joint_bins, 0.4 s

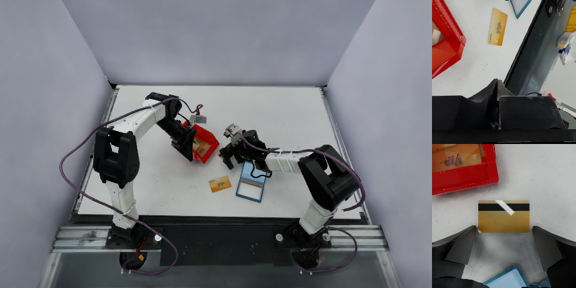R joints 32 101 45 14 -8 -8, 343 -63 19, 55 53 -65, 69 -72 0, 94. L joints -18 116 95 -81 47 34, 270 104 126, -34 -65 -68, -59 -42 70, 0. Camera -110 8 857, 51 0 -86, 0 -100 0

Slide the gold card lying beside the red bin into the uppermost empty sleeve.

128 128 128 128 128 128 248 128 128 128 128 128 128 0
